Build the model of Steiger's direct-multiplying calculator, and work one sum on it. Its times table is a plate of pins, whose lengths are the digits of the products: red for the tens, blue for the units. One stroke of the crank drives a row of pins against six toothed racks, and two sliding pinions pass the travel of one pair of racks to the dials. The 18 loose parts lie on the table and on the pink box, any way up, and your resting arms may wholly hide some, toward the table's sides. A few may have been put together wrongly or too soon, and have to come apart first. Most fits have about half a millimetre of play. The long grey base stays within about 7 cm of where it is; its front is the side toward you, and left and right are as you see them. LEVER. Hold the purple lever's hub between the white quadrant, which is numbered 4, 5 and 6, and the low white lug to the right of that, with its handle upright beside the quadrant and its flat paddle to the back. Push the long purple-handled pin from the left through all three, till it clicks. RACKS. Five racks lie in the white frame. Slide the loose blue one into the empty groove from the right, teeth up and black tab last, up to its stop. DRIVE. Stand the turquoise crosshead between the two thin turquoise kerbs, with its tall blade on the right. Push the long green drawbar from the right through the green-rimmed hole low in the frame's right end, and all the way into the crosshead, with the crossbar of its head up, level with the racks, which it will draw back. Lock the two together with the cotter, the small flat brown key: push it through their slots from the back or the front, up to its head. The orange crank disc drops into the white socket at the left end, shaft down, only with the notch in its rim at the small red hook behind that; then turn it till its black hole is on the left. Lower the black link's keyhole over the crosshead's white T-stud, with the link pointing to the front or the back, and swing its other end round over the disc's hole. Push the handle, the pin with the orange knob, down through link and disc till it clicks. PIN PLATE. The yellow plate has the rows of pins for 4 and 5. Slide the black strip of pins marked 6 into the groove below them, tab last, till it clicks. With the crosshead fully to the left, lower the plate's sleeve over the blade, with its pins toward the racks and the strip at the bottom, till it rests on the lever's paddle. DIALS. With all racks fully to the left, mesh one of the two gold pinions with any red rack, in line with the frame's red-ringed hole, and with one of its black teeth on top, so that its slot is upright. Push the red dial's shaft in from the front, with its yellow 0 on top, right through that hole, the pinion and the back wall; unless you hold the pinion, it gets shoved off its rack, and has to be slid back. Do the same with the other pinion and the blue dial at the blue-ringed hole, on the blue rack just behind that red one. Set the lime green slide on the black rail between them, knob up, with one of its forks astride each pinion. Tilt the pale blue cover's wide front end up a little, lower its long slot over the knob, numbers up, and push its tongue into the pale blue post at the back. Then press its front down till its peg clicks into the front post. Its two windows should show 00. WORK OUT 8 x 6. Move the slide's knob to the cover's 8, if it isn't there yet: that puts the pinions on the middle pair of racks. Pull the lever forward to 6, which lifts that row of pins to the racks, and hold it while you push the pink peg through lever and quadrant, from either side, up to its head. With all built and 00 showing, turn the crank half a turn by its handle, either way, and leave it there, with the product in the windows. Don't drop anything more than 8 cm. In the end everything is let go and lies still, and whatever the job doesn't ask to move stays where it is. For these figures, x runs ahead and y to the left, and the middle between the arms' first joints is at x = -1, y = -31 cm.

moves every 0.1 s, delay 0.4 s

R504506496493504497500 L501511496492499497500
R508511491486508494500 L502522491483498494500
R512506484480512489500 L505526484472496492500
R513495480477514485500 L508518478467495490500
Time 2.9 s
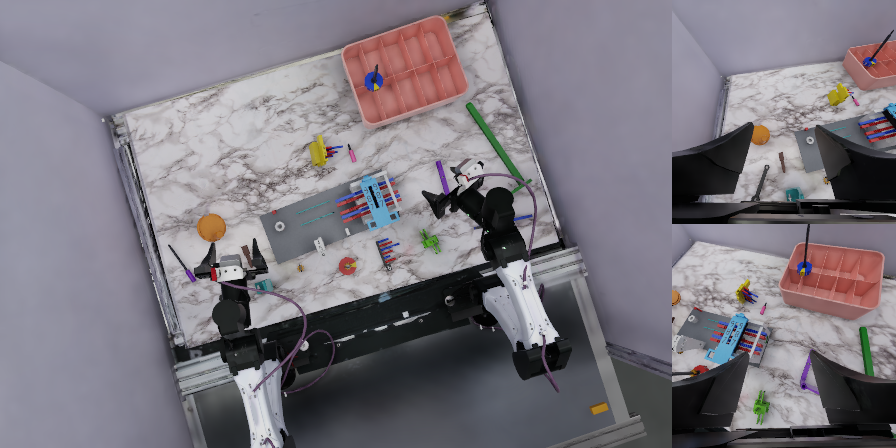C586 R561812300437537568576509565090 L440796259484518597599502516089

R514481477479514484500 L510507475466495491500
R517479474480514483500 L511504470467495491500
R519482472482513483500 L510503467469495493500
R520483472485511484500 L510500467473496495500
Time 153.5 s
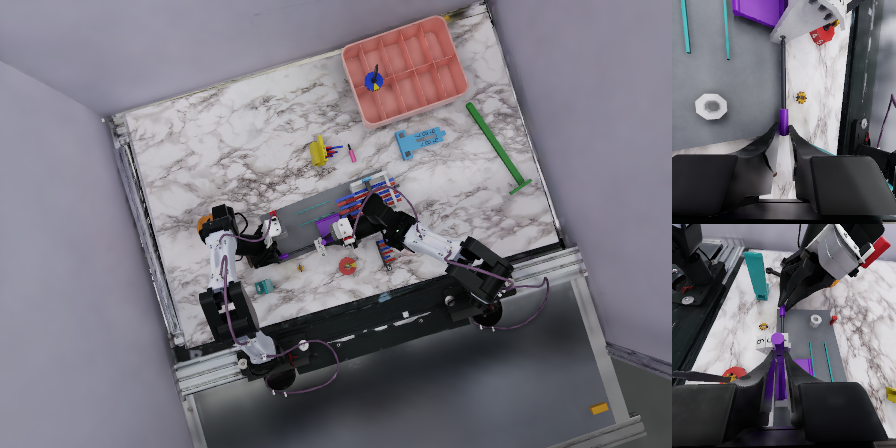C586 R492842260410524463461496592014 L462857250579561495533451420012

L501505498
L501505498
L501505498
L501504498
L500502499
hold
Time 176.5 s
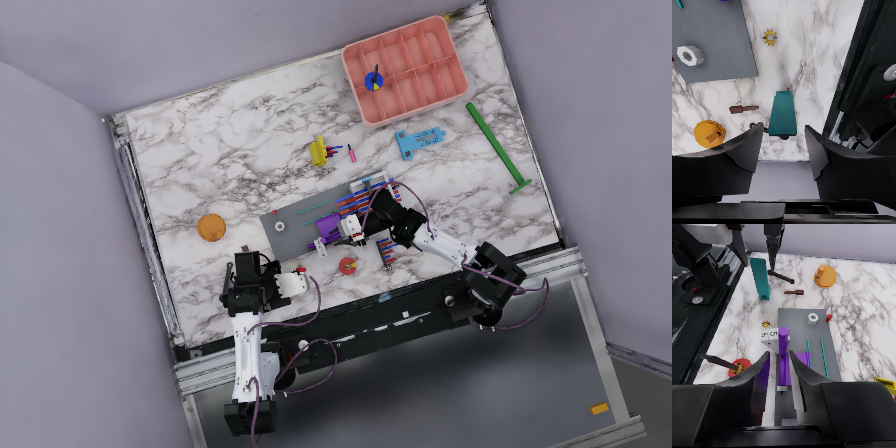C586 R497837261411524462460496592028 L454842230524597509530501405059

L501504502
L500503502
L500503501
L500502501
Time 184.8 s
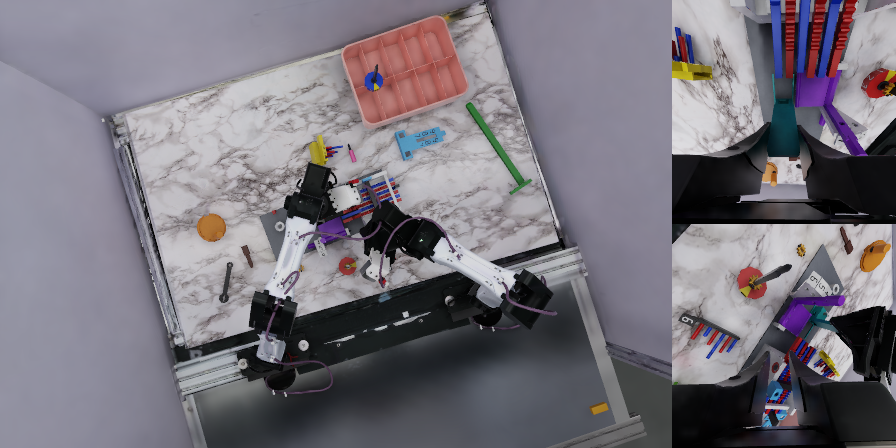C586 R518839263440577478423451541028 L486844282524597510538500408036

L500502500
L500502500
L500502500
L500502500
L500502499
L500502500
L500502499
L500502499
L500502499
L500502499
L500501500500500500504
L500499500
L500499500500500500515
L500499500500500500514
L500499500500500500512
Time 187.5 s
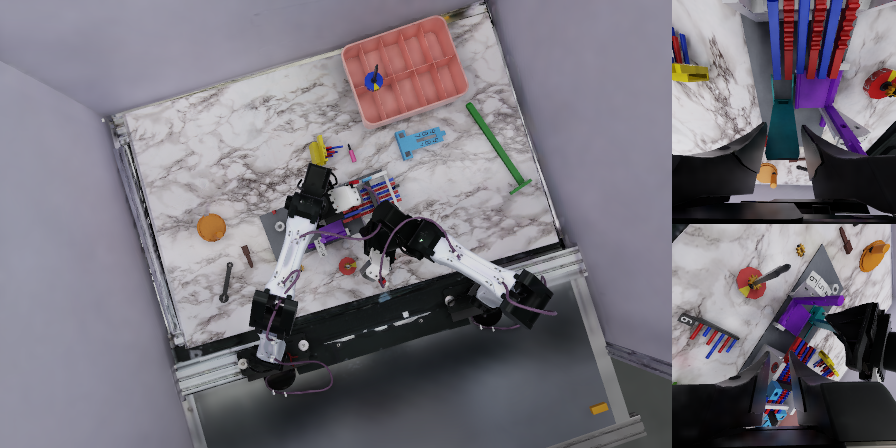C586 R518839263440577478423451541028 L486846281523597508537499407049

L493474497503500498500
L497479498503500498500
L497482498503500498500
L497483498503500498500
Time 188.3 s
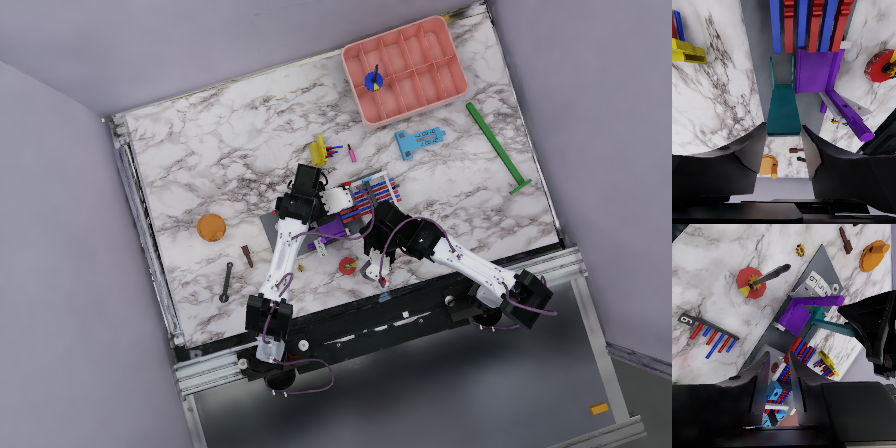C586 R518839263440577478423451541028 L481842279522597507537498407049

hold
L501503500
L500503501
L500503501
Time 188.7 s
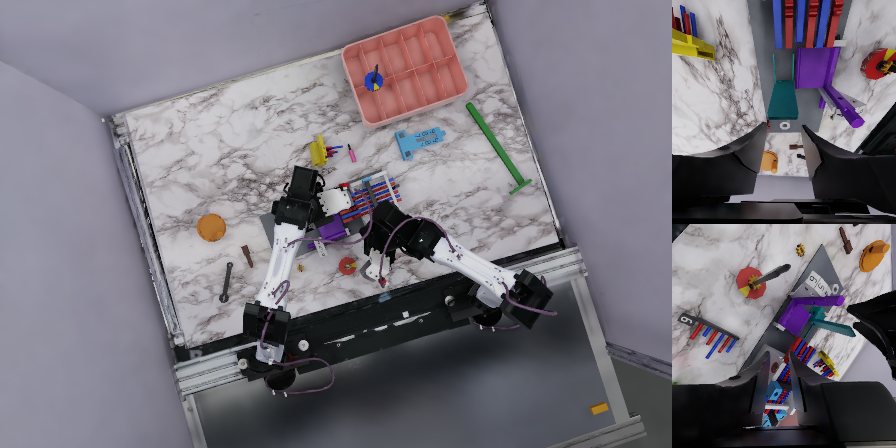C586 R518839263440577478423451541028 L480837279524597511538501407049

L500503501
L500503501
L500503501
L500503501
L500503501
L500503501
R508498506498507496500 L500503501
R516496512496514492500 L500503501
R526487522495525489518 L500503501
R535480529494533487518 L500503501
R542477535494540486527
R546477536493543487515
R553484536493549487511
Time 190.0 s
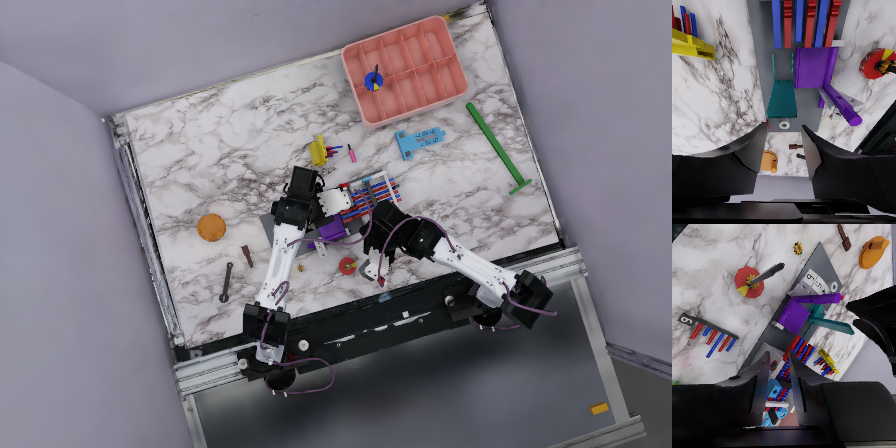C586 R518837264440577480424453545030 L480837279524596510538500407049

R558491536492553488500
R562497535493556490500
R563499534494558493500
R563501532496559495500
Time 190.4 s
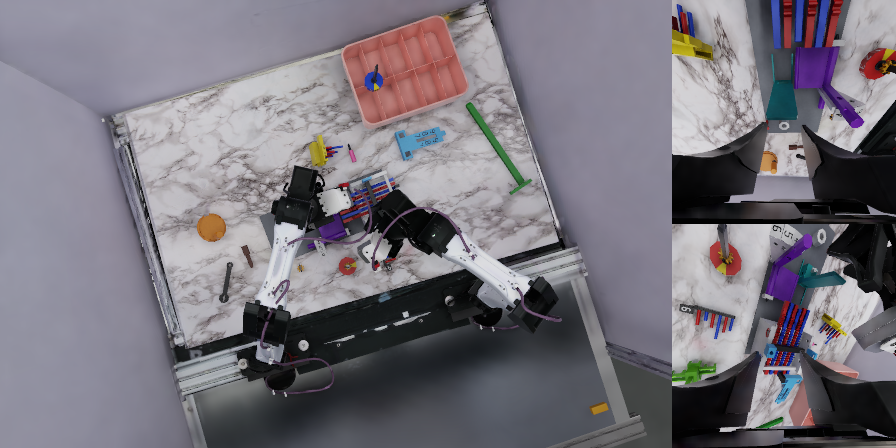C586 R526827275441581498441458569060 L480838279524597510538500407049

R563504529497559497500
R564507525498559498500
R564511521499560499500
R564512518501560501500
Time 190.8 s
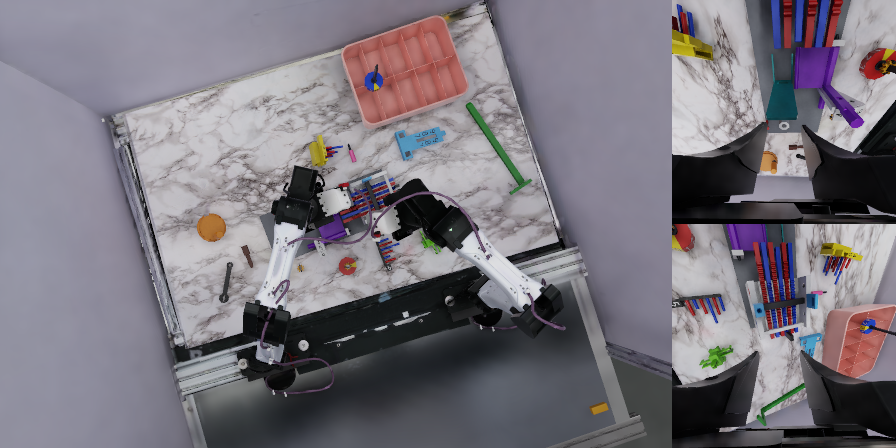C586 R543823288452584524485465593060 L480838279524597510538500407049

R563511517503560502500
R563508516506560504500
R562506515508559505500
R561505512510559506500
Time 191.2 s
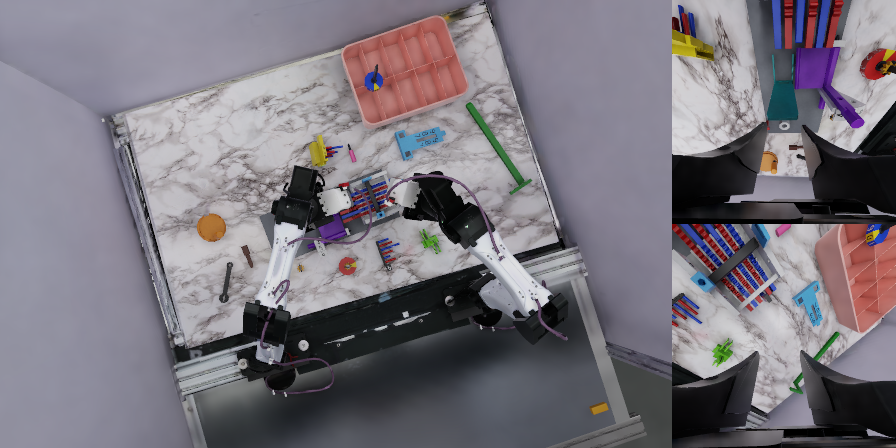C586 R557823294467585542529466590060 L480838279524597510538500407049

R560504510512558506500
R560503508515558507500
R560502507517558507500
R560503506520557508500
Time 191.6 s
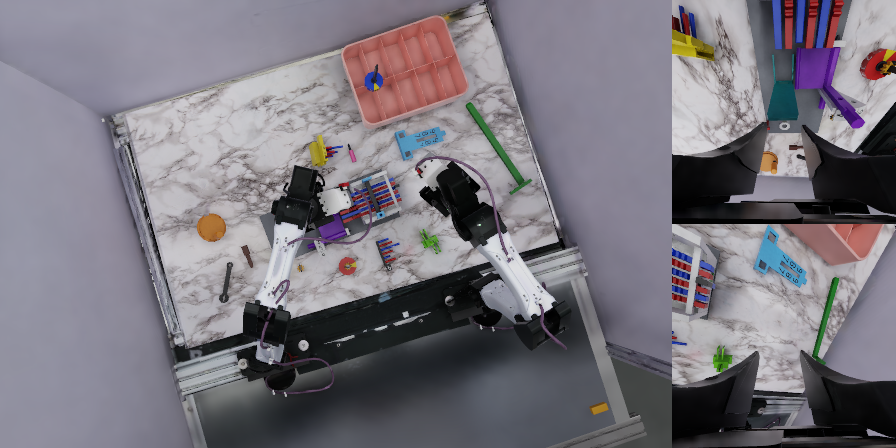C586 R575823299493581558576466556060 L480838279524596510538500407049

R559504507523557508500
R557510507525555507500
R556514508527553507500
R553523507528549506500
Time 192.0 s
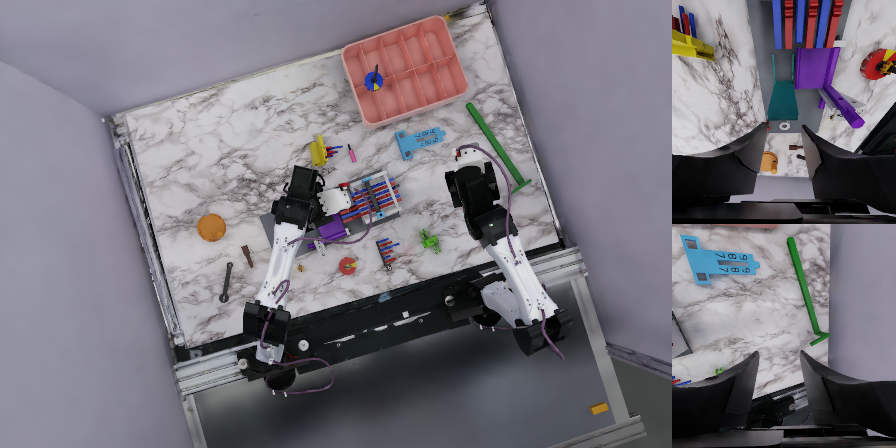C586 R589823300515575564594469513060 L480838279524596510538500407049

R552529506528546505500
R547535501526541503500
R544538497524537501500
R538538493520531499500
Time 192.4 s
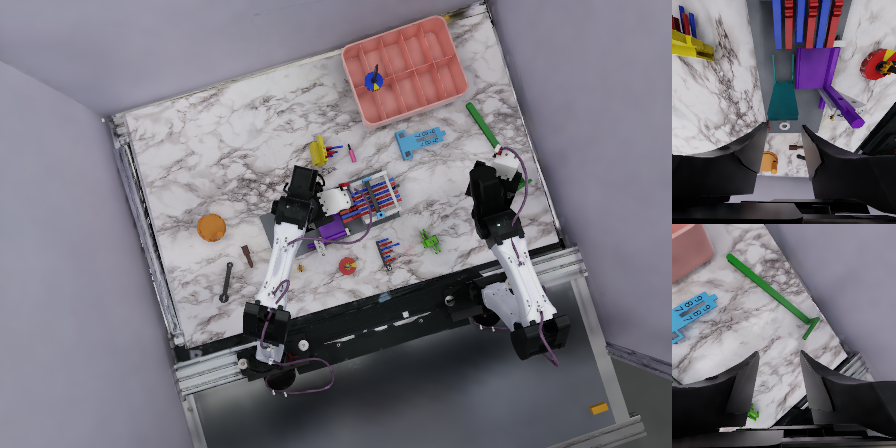C586 R603826302540565565591481463060 L480838279524596510538500407049

R536538489516526498500
R533530491512520497500
R531525493508516496500
R527518495504512495500
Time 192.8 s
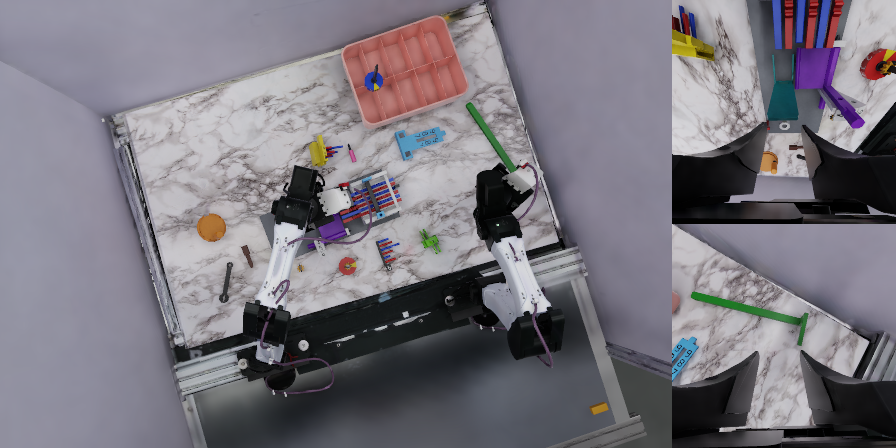C586 R614837301558556559573496432060 L480838279524596510538500407049

R524516494500509495500
R520512492499507495500
R516510490498506495500
R512509490497505495500
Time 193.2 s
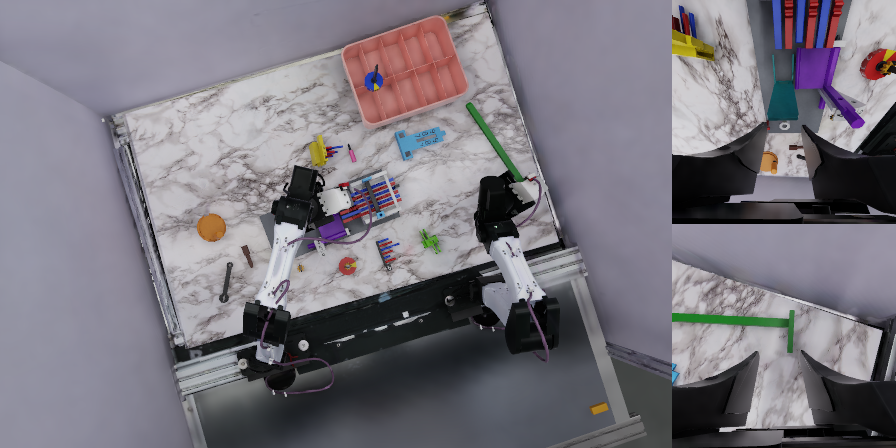C586 R621847300566552555562504422060 L480838279524596510538500407049

R510510489496504495500
R510510488495504495500
R511510488495504495500
R510508489496504496500
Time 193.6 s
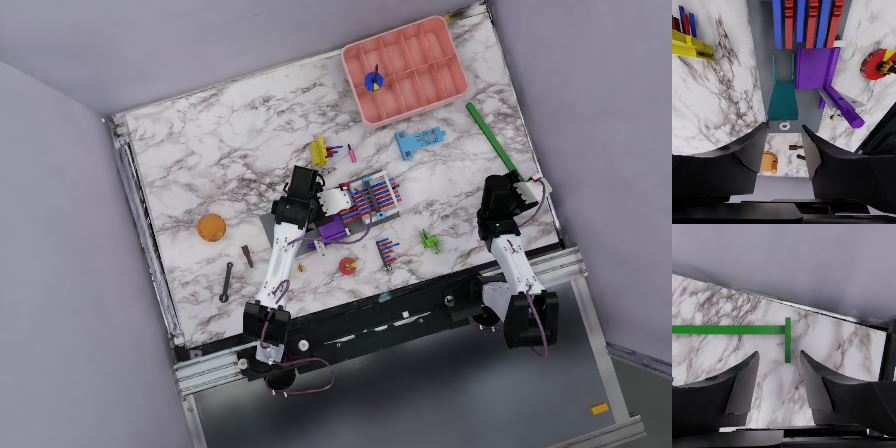C586 R624848301568550554559507419060 L480838279524596510538500407049

R508505492497504497500
R505500496499502498500
R502499498
hold
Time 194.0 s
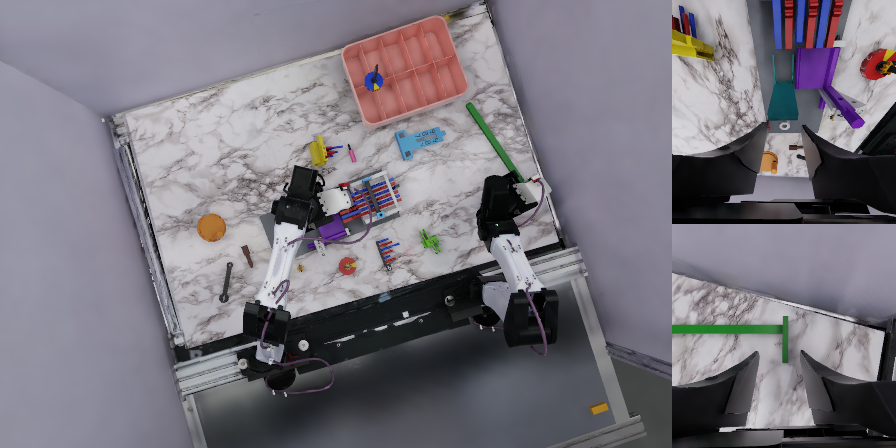C586 R625850299570550551558503419060 L480838279524596510538500407049

hold
hold
hold
R501499506502499500485
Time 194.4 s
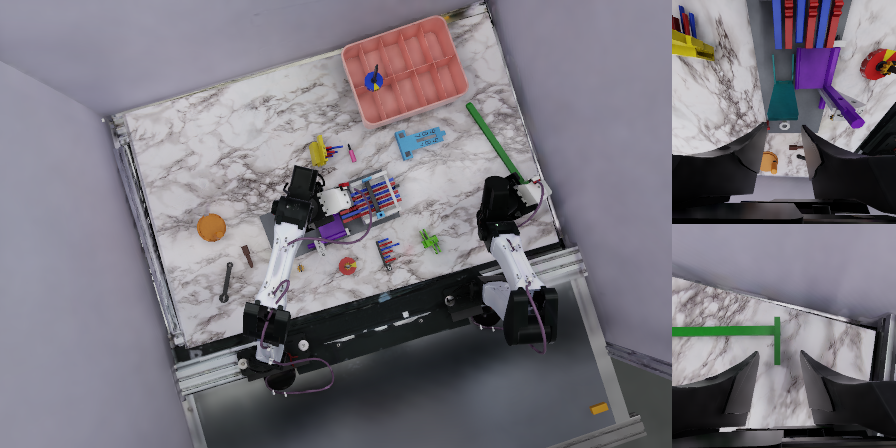C586 R626851298572549549556501417060 L480838279524596510538500407049

R503500512503498500485
R508503517503498500476
R511507520503497500486
R513511520501497501490
R512512521502496501500
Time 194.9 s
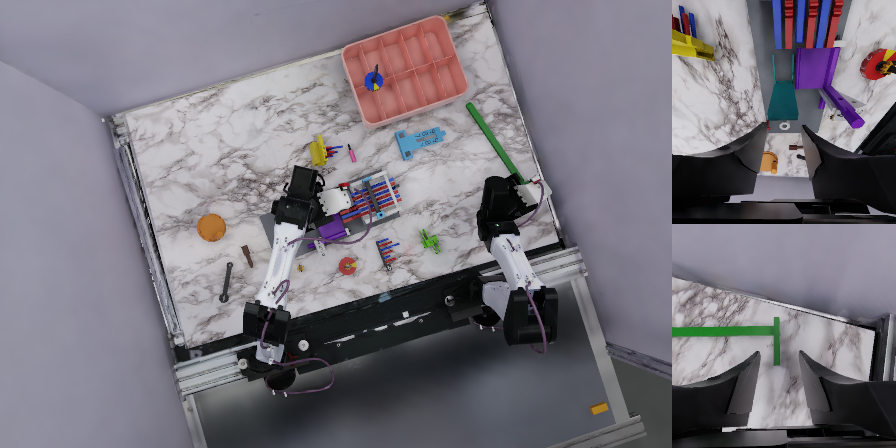C586 R627850298572549550556501417051 L480838279524596510538500407049

R510511519501496502500
R508510517502495502500
R504508514501496503500
R502506512501496503500
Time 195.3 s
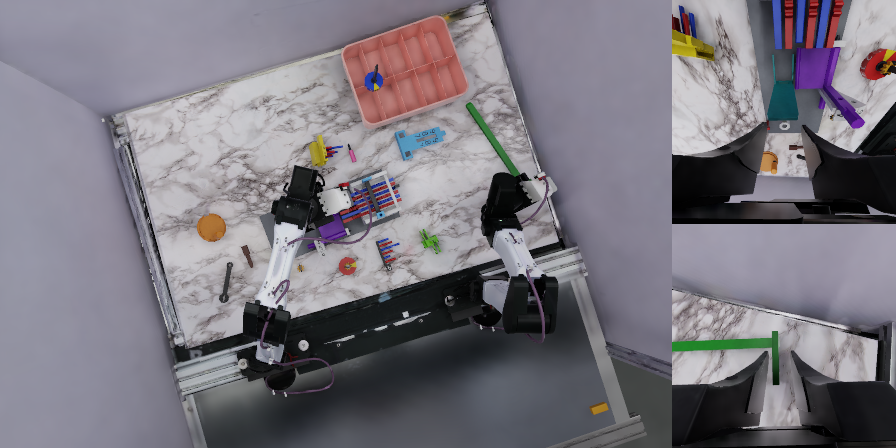C586 R632853301574547548554500416033 L480838279524596510538500407049

R498505510501496503500
R497502510502496503500
R495501510502496502500
R495501509502496502500
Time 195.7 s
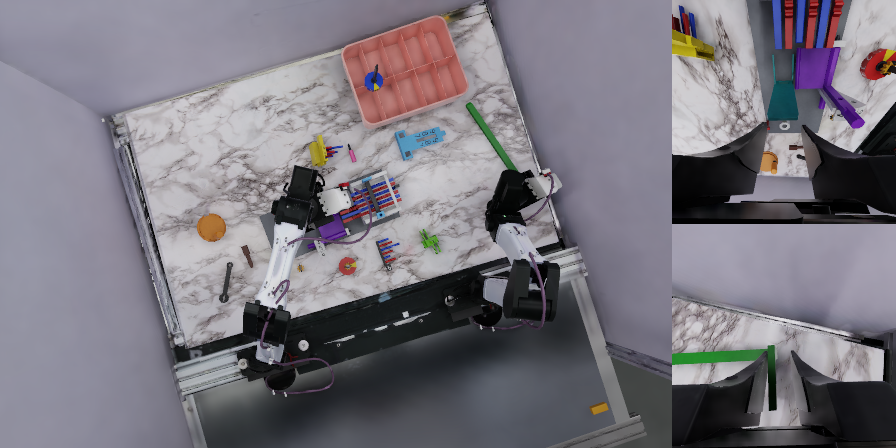C586 R636856303575547547553499415033 L480838279524596510538500407049

R495502508501496503500
R495502507501497503500
R495502506501497502500
R497501505
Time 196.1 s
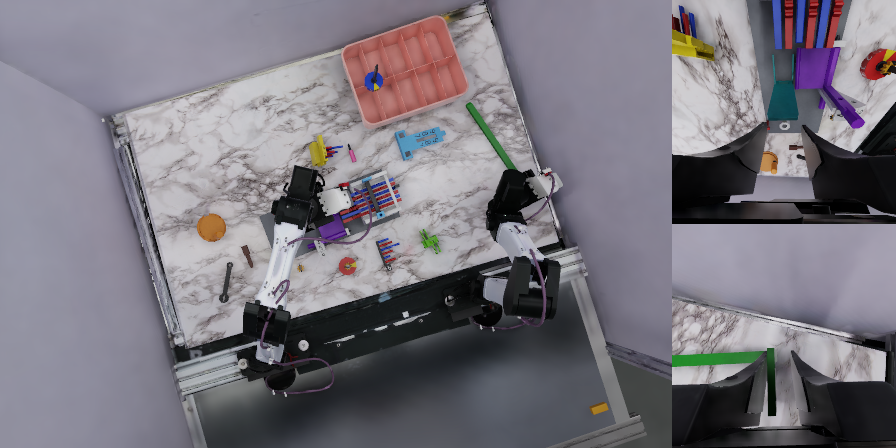C586 R637856303575547547554499416033 L480838279524596510538500407049

R498499505
R500498503
R500498502
R501498502
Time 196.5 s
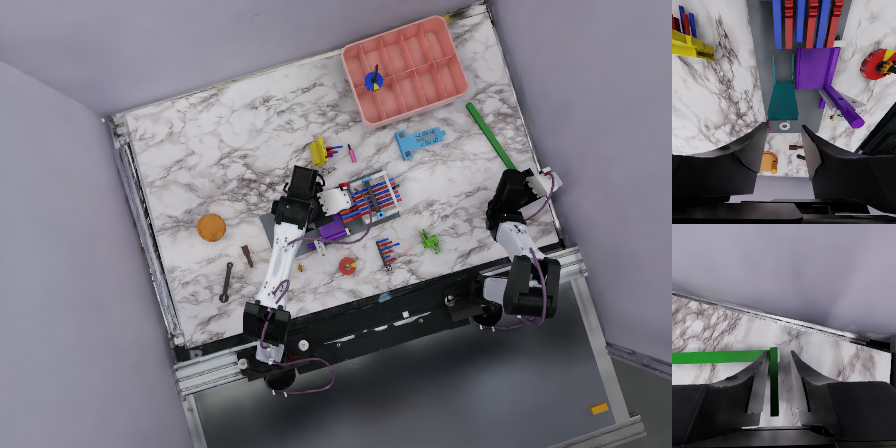C586 R636857304573548549556500417033 L480838279524596510538500407049

R500498502
R500498501
hold
R501499501
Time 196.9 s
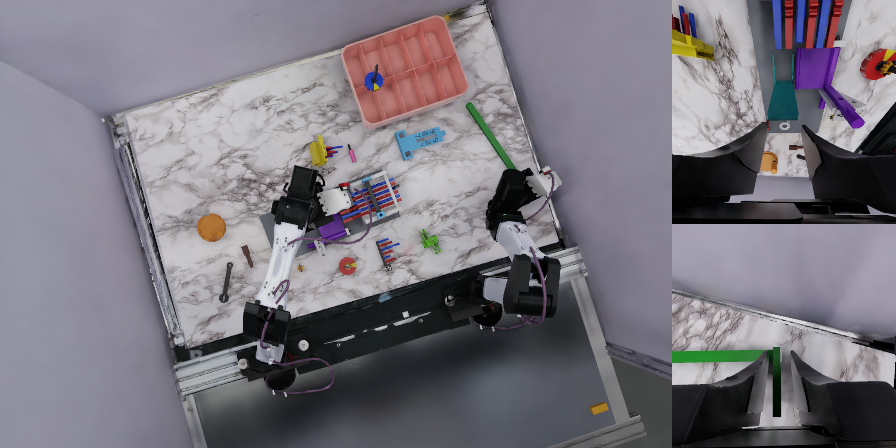C586 R636857305572548549556501417033 L480838279524596510538500407049

R501499501
hold
R501498501
R501498501
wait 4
R501500499499500500468
R501500499499500500468
R500500499499500500480
R499500499500500500493
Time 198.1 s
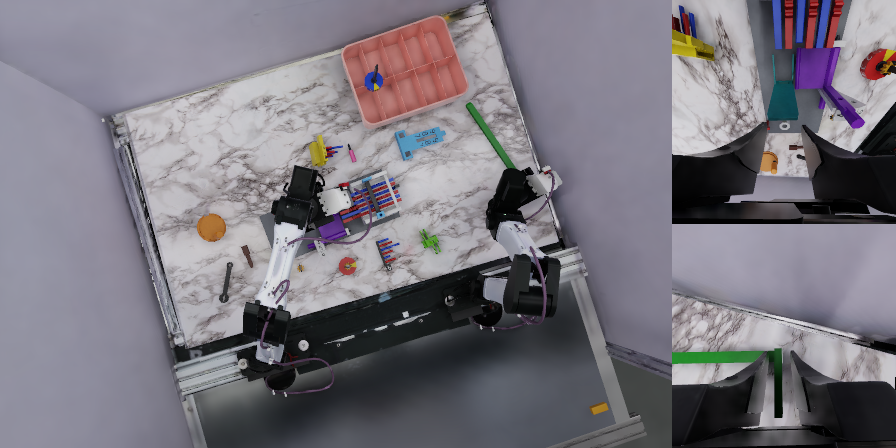C586 R636857305572548550556501417032 L480838279524596510538500407049

R499500499500500501492
R500500499500501500492
R500495499
R500489500
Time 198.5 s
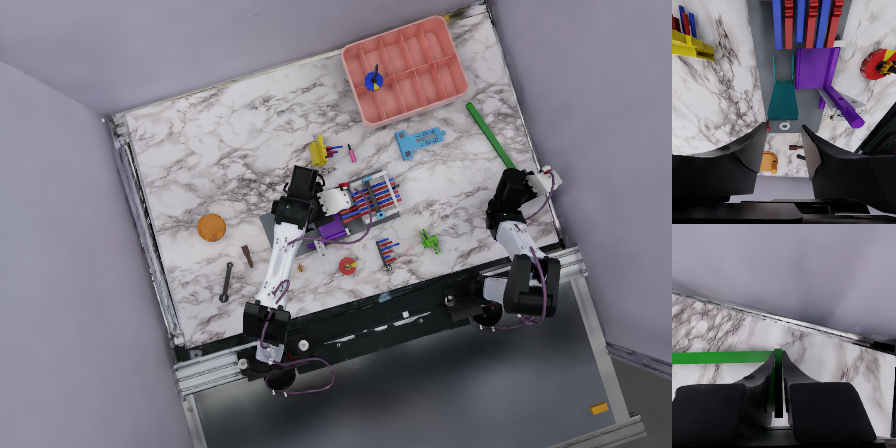C586 R636857305572548550556501417009 L480838279524596510538500407049

R501479499
R501470499
R501470499
R500476497
R500490495
R500498494
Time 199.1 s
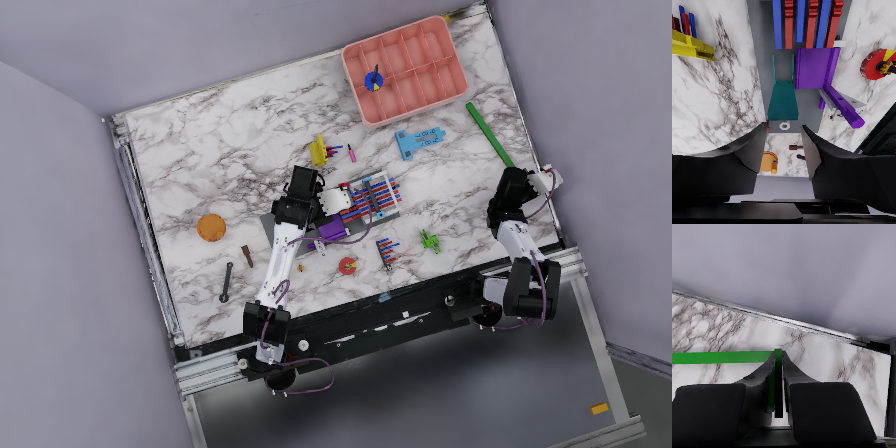C586 R636854306572549549556500417009 L480838279524596510538500407049

R501500496
R501498498
R501496499
R501496500
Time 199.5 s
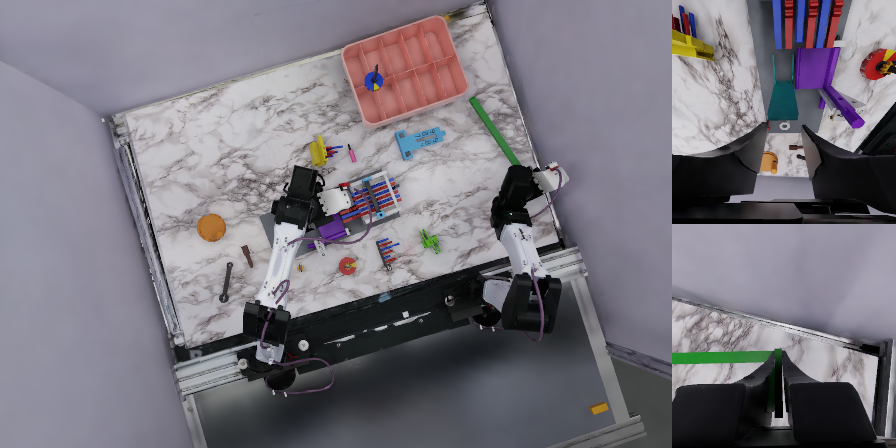C586 R636848306572548549556500417009 L480838279524596510538500407049

R501496500
R501496500
R501496501
R501497501
